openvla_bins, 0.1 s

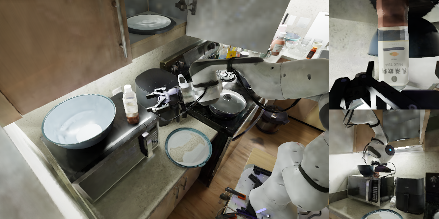R -85 -28 788, -97 24 9, 10 68 -72, 88. Camera 930, 0 -71 -70

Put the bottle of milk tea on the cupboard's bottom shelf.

117 131 129 128 128 128 254
